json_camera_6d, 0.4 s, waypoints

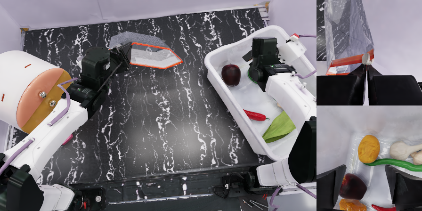R 385 -144 807, 58 -32 75, 59 80 -13, 84. L -101 -188 696, 14 -71 69, -33 -69 -65, 1. Camera 825, -1 -35 -94
{"right": {"position": [0.385, -0.144, 0.807], "rotation": [0.555, -0.517, -0.652, 0.592, 0.796, -0.127], "gripper": 0.084}, "left": {"position": [-0.101, -0.188, 0.696], "rotation": [-0.932, 0.135, 0.337, -0.333, -0.688, -0.645], "gripper": 0.001}}

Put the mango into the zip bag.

{"right": {"position": [0.403, -0.149, 0.858], "rotation": [0.558, -0.515, -0.650, 0.599, 0.793, -0.113], "gripper": 0.084}, "left": {"position": [-0.101, -0.188, 0.696], "rotation": [-0.932, 0.135, 0.337, -0.333, -0.688, -0.646], "gripper": 0.000}}
